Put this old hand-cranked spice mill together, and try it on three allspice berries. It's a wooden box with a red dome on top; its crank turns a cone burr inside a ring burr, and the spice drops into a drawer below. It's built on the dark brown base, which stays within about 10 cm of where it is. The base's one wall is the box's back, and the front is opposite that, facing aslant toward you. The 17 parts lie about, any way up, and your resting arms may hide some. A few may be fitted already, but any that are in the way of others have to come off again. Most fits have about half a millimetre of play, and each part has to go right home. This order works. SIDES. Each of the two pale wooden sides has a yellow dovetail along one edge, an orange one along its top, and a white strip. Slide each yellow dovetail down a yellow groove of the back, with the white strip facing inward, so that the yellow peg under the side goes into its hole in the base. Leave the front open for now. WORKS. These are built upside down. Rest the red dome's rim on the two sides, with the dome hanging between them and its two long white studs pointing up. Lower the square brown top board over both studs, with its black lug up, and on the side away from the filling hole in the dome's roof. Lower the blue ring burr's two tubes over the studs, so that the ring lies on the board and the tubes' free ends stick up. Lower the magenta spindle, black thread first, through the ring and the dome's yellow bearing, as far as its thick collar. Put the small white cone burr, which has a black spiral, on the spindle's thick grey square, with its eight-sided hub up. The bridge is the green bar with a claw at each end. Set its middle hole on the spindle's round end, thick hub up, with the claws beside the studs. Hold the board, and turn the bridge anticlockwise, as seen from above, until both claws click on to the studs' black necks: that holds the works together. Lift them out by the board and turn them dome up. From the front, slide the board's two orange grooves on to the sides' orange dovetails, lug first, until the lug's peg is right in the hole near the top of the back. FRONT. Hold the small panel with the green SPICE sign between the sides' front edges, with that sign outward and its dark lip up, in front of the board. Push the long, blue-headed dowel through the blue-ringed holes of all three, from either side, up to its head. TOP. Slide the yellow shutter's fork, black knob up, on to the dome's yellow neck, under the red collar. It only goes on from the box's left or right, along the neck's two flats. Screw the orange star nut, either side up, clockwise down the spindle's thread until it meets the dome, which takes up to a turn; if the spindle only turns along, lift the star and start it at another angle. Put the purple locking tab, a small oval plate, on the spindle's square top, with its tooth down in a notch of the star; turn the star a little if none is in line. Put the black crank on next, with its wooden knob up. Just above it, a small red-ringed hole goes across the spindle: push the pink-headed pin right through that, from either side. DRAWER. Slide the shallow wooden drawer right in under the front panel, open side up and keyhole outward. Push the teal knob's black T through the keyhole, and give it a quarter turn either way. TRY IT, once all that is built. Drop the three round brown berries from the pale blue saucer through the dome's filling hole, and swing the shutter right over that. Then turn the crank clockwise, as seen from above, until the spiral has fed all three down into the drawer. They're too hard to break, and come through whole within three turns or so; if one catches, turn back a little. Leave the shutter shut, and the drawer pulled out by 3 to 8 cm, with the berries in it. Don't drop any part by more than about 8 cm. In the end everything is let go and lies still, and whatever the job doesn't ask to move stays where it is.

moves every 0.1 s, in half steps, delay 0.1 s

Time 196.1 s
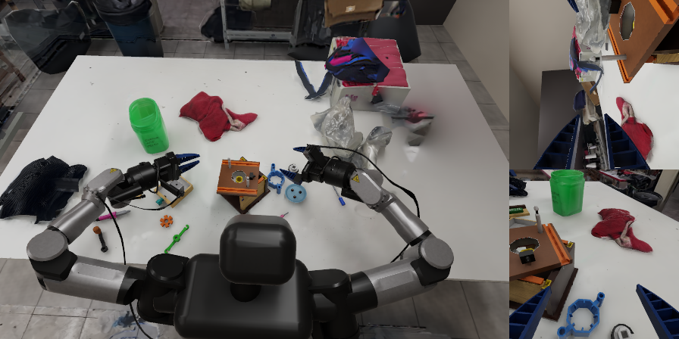C556 R533716407425536555555487583096e616690308 L453707403582521553484598486027e378675305

R514518513493504495500
R511524512489504492500
R508524511488502490500
R508524511490502490500
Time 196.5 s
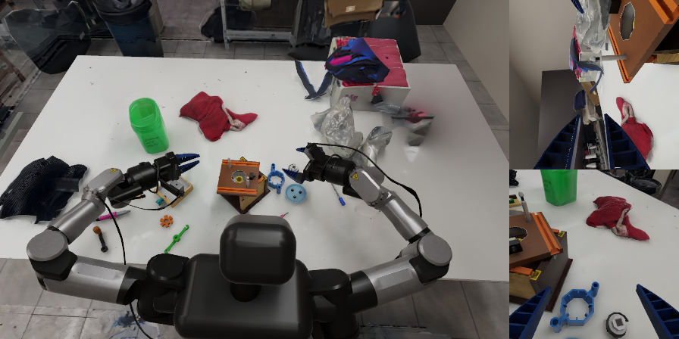C556 R537720410429543555557489582096e616690310 L453707403582521553484598486027e378675305

R506518511491502491500
R498520505488502490500
R496524505486500487500
R493528504485500485500
